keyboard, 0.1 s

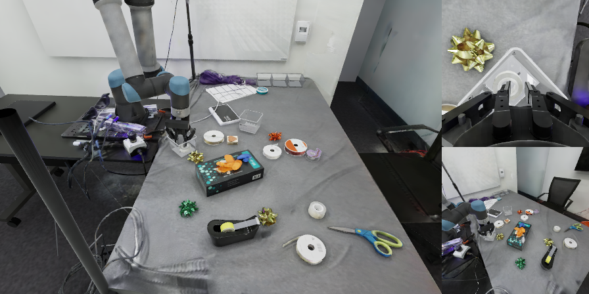R -185 641 847, -9 100 0, -99 -9 6, 25. Camera 683, 0 62 79, 100 0 0

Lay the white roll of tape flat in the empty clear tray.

-
